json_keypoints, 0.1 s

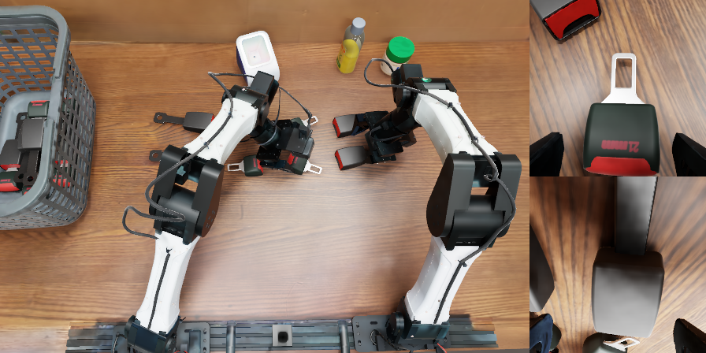R 413 -210 57, 1 36 -93, -97 -22 -9, 73. L 400 -51 39, -19 -62 -76, -93 37 -7, 67. Camera 35 46 888, 35 -3 -94, -4 -100 1
{"right": {"points": [411.5, -252.6, 169.6, 457.8, -199.6, 61.9, 367.5, -220.0, 53.1]}, "left": {"points": [422.8, 22.7, 130.7, 359.6, -34.9, 35.9, 440.2, -67.5, 42.0]}}

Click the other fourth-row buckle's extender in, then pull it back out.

{"right": {"points": [417.1, -253.5, 138.8, 455.9, -201.1, 27.8, 364.9, -221.6, 25.5]}, "left": {"points": [422.5, 22.9, 113.6, 356.6, -33.2, 19.6, 437.8, -66.8, 23.9]}}
